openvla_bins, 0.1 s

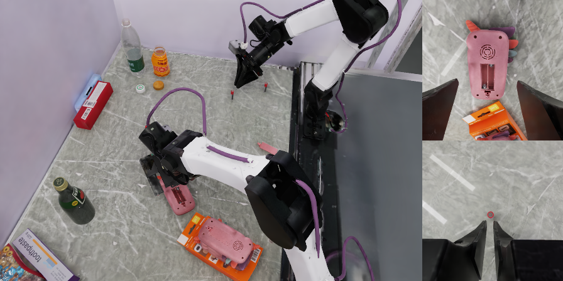R 91 -196 1105, -74 63 21, -46 -72 52, 11. L -99 114 880, -20 23 95, 88 -38 28, 85. Camera 850, 1 -59 -81

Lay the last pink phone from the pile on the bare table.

128 128 128 128 128 128 31 127 128 130 129 127 129 254
